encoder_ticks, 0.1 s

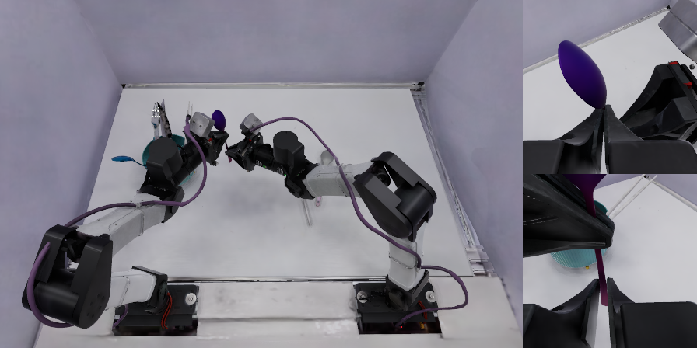R joints 44 116 64 47 -18 -2, 369 124 150, 46 88 -9, 89 -46 -1, 7. L joints -17 75 32 43 21 1, 372 134 218, 79 -61 -1, -61 -79 0, 3. Camera -110 43 857, 50 -1 -87, -1 -100 0
2553,3364,2771,2585,1846,2026,7,1855,2905,2411,2533,2284,2054,3

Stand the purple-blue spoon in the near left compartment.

2553,3364,2771,2585,1845,2026,0,1855,2904,2410,2529,2276,2050,0
